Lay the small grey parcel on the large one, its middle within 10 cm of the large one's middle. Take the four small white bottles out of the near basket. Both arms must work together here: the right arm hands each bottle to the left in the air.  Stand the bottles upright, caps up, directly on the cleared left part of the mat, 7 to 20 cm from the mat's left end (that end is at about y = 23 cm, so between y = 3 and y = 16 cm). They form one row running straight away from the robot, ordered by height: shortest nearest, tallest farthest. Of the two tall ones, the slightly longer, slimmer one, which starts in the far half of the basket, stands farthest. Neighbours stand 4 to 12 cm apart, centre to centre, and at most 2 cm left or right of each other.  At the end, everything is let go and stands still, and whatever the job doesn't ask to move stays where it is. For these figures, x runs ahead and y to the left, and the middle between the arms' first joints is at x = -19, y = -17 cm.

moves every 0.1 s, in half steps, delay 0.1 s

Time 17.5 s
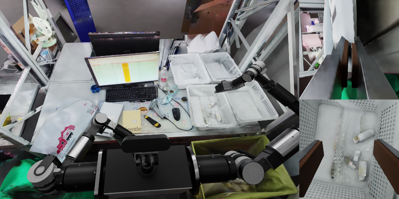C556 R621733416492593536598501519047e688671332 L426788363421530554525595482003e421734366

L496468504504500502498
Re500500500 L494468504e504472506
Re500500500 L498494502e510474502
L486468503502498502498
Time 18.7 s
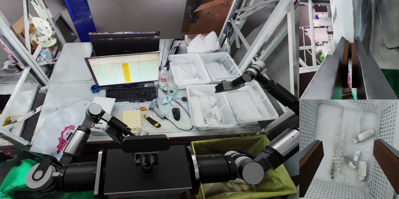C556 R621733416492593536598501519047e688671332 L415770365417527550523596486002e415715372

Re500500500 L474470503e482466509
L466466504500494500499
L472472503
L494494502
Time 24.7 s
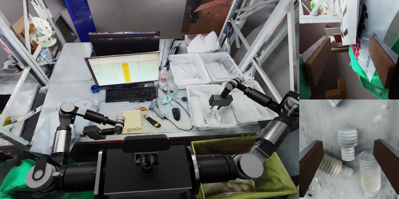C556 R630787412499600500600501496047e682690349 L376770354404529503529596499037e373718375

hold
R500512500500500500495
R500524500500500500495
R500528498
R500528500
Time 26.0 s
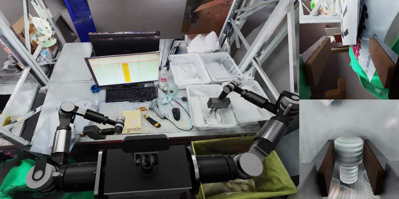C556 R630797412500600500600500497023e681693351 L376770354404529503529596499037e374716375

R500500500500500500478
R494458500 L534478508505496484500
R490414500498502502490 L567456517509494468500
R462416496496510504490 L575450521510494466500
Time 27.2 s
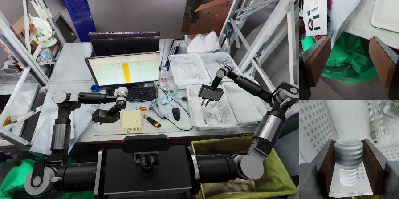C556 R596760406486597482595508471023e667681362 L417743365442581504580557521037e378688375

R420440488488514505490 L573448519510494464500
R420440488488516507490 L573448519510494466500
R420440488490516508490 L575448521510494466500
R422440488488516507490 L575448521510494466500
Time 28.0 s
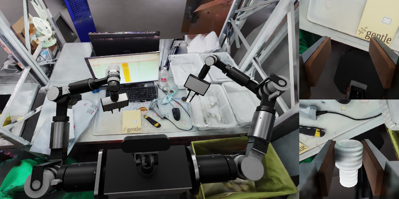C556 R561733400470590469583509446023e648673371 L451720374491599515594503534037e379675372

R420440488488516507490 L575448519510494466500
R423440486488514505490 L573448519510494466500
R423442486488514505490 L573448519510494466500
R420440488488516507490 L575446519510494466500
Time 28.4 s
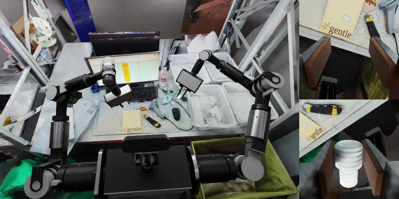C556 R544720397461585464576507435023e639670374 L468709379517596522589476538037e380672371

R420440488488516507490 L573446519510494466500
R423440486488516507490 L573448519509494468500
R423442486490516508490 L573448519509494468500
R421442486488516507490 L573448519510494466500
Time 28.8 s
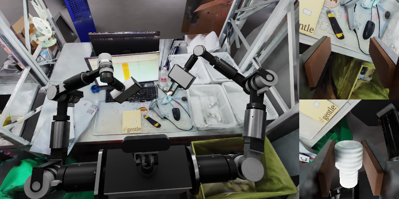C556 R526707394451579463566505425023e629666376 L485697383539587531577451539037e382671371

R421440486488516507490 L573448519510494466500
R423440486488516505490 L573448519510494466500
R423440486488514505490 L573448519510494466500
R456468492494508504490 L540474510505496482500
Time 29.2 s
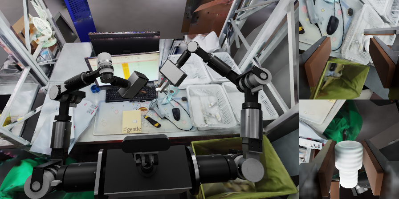C556 R509693392443572462556500417023e620663376 L502684388559570540559429538037e384672371

R492494498 L506498500
hold
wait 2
R490492496
R480484491
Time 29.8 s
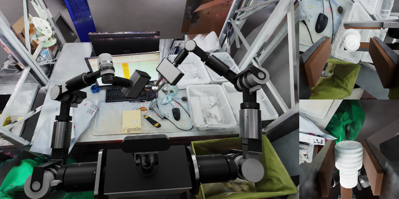C556 R507692391442572462555500416023e617662376 L502684388560569540558428538037e385672371

R478482489
R480482489
R488488493e488506505
R496496500e496512506
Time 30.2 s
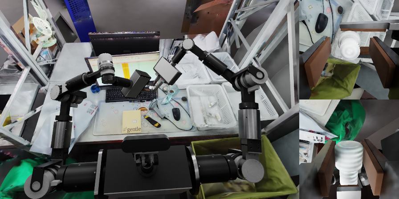C556 R503688389442572462555500416023e614660376 L502684388560569540558428538037e385672371

hold
hold
hold
L500500500500500500463
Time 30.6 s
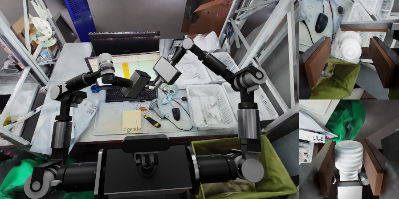C556 R503688389442572462555500416023e613661377 L502684388560569540558428538037e385672371

L500500500500500500463
L500500500500500500479
L500500500500500500479
L500500500500500500479
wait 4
R500500500500500500520
R500500500500500500520
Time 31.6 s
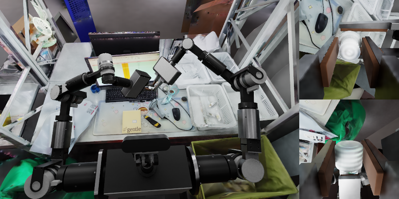C556 R503688389442572462555500416032e613661377 L503684388560569540558428538022e385672371

R500500500500500500511
hold
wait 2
R523472515
R547444530
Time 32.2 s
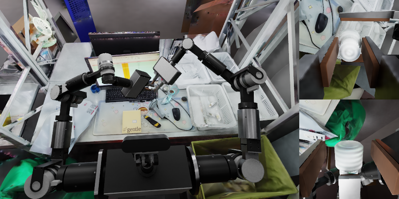C556 R505686390442572461555499417042e613661376 L503684388560569540558428538022e385672371

R527462519
R504492504
hold
hold
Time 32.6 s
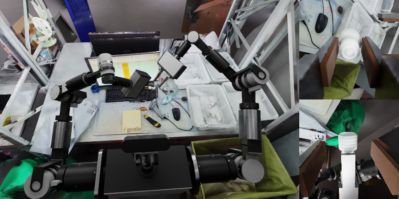C556 R509681393442572462555500416042e614659375 L503684388560569540558428538022e385672371

R502502502e502500500
R506508506504498500500e506502500
R513518513510494500500e514504501
R523528519512492501500e522508501
R529536523514492501500e528510501
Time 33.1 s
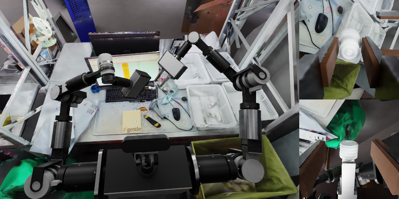C556 R512685396443574464558505419042e616660375 L503684388560569540558428538022e385672371

R537544528518490501500e534512502
R545552532522488501500e538514500
R550560536524484499500e542516500
R558566537524482497500e542518498
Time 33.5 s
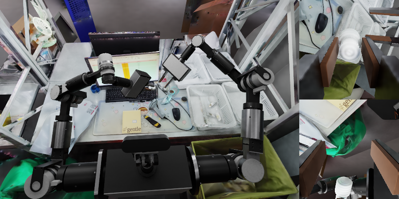C556 R521696403446579471566519428042e624663375 L503684388560569540558428538022e385672371

R564570537526480497500e548518496
R572576537528476497500e552520494
R576580536528474495500e552522492
R583582532528472493500e552524492
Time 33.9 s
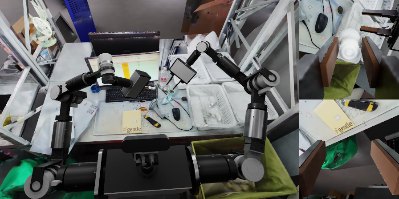C556 R536713411453586481579531447042e635667374 L503684388560569540558428538022e385672371

R587586528526470491500e555524489
R591588524526466491500e555524487
R595588520524464491500e557526483
R597588515523464489500e557526481
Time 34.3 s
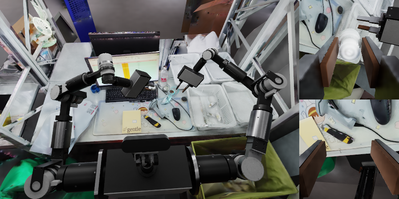C556 R557733417463592488592534478042e647672371 L503684388560569540558428538022e385672371

R598588509523462487500e555526479
R598586503521460487500e555526477
R598584497519458487500e553524474
R597580490515458487500e551524472
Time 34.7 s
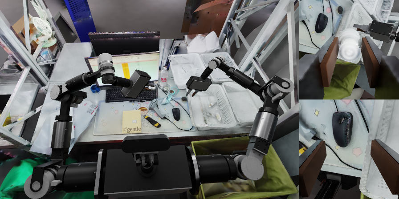C556 R578752418476597495596525514042e659678366 L503684388560569540558428538022e385672371

R591576486513458487500e547524472
R587572484513458489500e547522470
R583568478509460488500e545520470
R579564476507462488500e539520470
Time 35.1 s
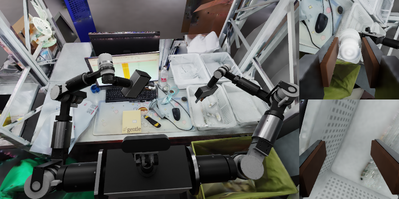C556 R598768414487599498587513547042e669683360 L503684388560569540558428538022e385672371

R571558475506462490500e537518470
R565552473504464490500e533516472
R559546473502468490500e529514473
R551540474502470492500e527512475
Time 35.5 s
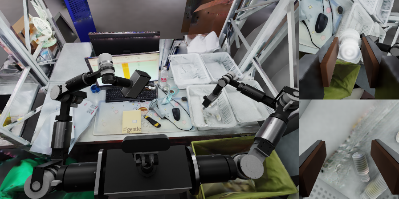C556 R612780409495600499571504570042e676686354 L503684388560569540558428538022e385672371

R543534476502474494500e523510477
R535528478500480496500e519508481
R529522483500484496500e515506485
R521516489500488496500e511504488
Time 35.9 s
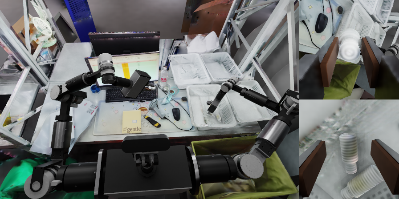C556 R621786404499600500558501581042e680688350 L503684388560569540558428538022e385672371

R510508492500494498500e506502494
R502504496e502500496
hold
hold
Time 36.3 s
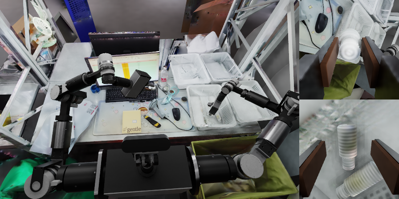C556 R622787403500600500556500583042e681688349 L503684388560569540558428538022e384673372

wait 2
L483522511498500504490e492514506
L438586537495498516490e465554516
L381664557489498530490e435604523
L335730552482498541490e409646518
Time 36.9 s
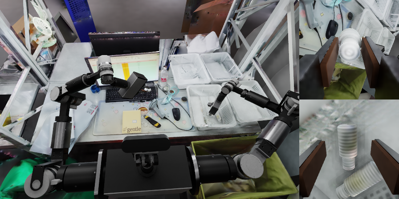C556 R622787403500600500556500583042e681688349 L488703395550578537566438542022e376686373

L305774523476502549490e398670501
L291788476468508553490e391680477
L295772430464512550490e398672455
L316728403464514542490e409648442
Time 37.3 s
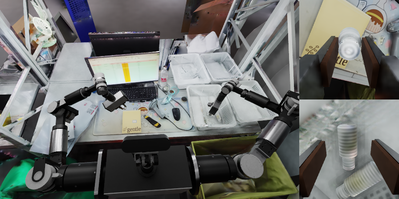C556 R622787403500600500556500583042e681688349 L443764391516598516586479546022e356719370

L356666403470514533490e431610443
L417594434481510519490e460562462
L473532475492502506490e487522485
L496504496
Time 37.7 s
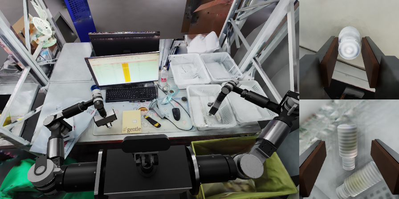C556 R622787403500600500556500583042e681689349 L423787377500600500591500542022e345737362

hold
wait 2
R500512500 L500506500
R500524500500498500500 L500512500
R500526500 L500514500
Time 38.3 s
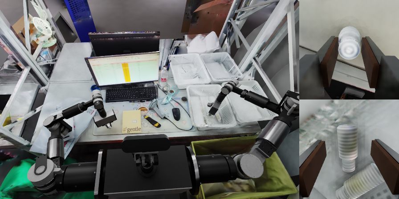C556 R622790403500600500556500583042e681689350 L423789377500600500591500542022e344738361

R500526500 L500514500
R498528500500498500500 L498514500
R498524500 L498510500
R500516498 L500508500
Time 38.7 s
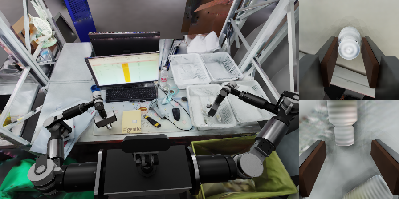C556 R621795404500600500555500584042e681692351 L423791377500600500591500542022e344739361

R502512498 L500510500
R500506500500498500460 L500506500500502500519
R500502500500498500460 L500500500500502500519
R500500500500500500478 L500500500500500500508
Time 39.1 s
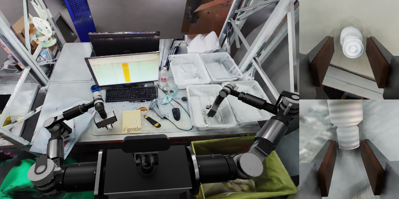C556 R621797403500600500554500584022e681692351 L423792377500600500591500542041e344739361

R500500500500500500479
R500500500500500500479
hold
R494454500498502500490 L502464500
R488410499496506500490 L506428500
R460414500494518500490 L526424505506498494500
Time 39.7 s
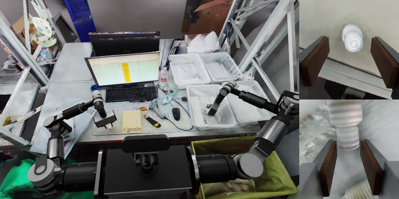C556 R621787403500600498556502583022e679689352 L423785377500600499591500542041e346736362

R436428497488528499490 L542430508509496488500
R430436497486528499490 L548434508507496488500
R428442499486530499490 L550436508509496488500
R428444497484530499490 L552438506509496488500
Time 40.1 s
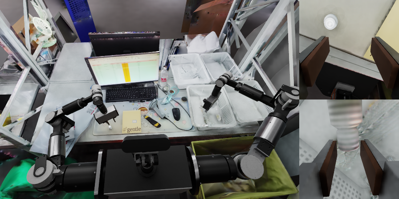C556 R606773402499599487574509567022e670683359 L433770379509599506589490544041e351729367

R428442495484530499490 L552438506509494488500
R426442497486530499490 L552436508509494486500
R426442497486530499490 L552436506509496486500
R428442495484530499490 L552436506509496488500
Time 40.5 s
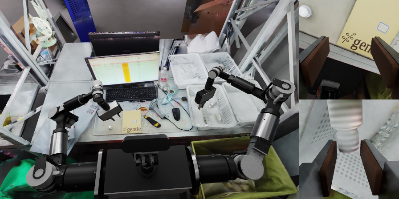C556 R590760400495597475588516545022e659679367 L445756380518598513585478547041e358722371

R428444495484530499490 L552436508507496488500
R428444495486530499490 L550436506507496488500
R428442495486530497490 L550436506509494488500
R428442495484532497490 L552436506509494486500
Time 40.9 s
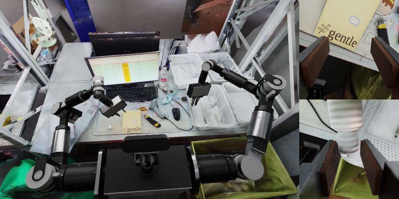C556 R574747399489593465596519520022e647675372 L456742382526595519581468549041e365714374

R428444495484530499490 L552436506509496486500
R428444495486530499490 L552436506509496488500
R426442495486530499490 L552436506509496488500
R428442495484530499490 L550436506509496488500
